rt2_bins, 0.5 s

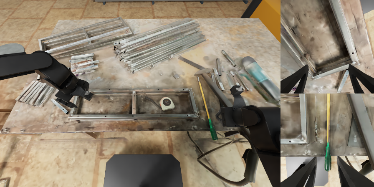R 390 -310 111, 35 1 -94, 1 -100 0, 37. L 479 291 94, -2 -6 -100, -91 42 -1, 75. Base. Camera 219 24 592, 50 0 -87, 0 -100 0

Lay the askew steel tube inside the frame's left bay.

0 128 128 128 128 128 128 158 131 175 132 132 125 113 60 128 128 128
